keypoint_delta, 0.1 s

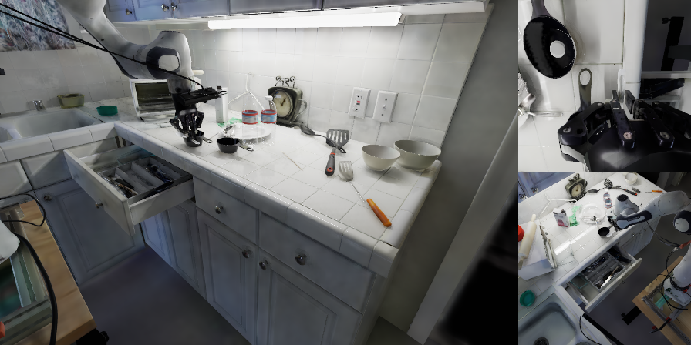R -249 326 894, 5 100 5, -67 7 -74, 14. Camera 605, 1 46 89, 100 -1 0

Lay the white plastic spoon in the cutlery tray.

R496496495490501491509499511
